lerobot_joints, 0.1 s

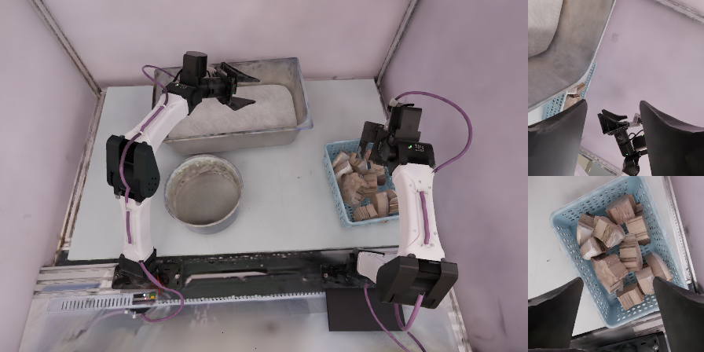R joints -8 68 68 -51 5 6, 288 -355 226, 62 -17 -77, -27 -96 0, 83. L joints -19 124 110 -18 38 -87, 505 -1 253, 45 -80 -40, 44 -19 87, 62. Camera -158 -29 966, 46 -1 -89, -1 -100 1
{"right_j1.pos": -7.7, "right_j2.pos": 68.0, "right_j3.pos": 68.1, "right_j4.pos": -50.9, "right_j5.pos": 4.7, "right_j6.pos": 5.9, "right_grip.pos": 99, "left_j1.pos": -18.5, "left_j2.pos": 123.7, "left_j3.pos": 109.7, "left_j4.pos": -17.7, "left_j5.pos": 37.6, "left_j6.pos": -86.5, "left_grip.pos": 74}

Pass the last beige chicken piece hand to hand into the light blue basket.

{"right_j1.pos": -8.0, "right_j2.pos": 67.1, "right_j3.pos": 68.9, "right_j4.pos": -52.4, "right_j5.pos": 4.3, "right_j6.pos": 5.7, "right_grip.pos": 100, "left_j1.pos": -18.5, "left_j2.pos": 123.7, "left_j3.pos": 109.7, "left_j4.pos": -17.7, "left_j5.pos": 37.6, "left_j6.pos": -86.5, "left_grip.pos": 73}
